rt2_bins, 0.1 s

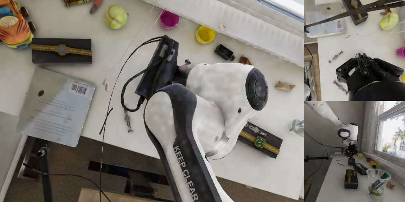R 518 180 51, 10 39 -92, 97 -25 0, 16. Camera 388 282 709, 11 -19 -98, 19 -96 21

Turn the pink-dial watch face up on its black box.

0 128 128 128 128 128 128 246
